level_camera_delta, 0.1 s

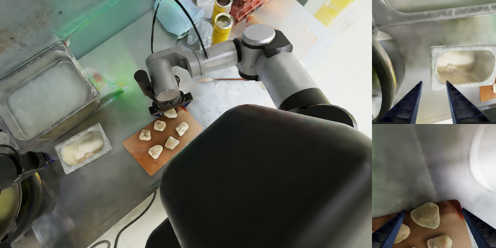R -56 771 223, 0 100 0, 93 0 37, 103. L -439 634 10, 3 97 22, 85 -14 50, 45. Camera 784, 0 98 21, 100 0 0

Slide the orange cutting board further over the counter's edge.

R497500494500499500501 L500500500500500500499
